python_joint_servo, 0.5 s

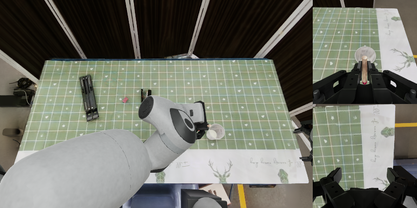R joints -14 -25 -31 -150 -16 126 13, 280 -534 245, 0 0 -100, -100 1 0, 85. L joints -31 7 -19 -136 -90 158 74, 353 -215 185, 4 -69 -72, -100 -6 0, 10. Camera 177 -26 860, 36 2 -93, 4 -100 0
right.servo_j([-0.247, -0.444, -0.535, -2.612, -0.275, 2.204, 0.221])
right.gripper.move(0.085)
left.servo_j([-0.546, 0.128, -0.340, -2.366, -1.565, 2.753, 1.283])
left.gripper.move(0.010)

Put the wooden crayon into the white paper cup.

left.servo_j([-0.546, 0.130, -0.337, -2.339, -1.557, 2.721, 1.283])
left.gripper.move(0.000)
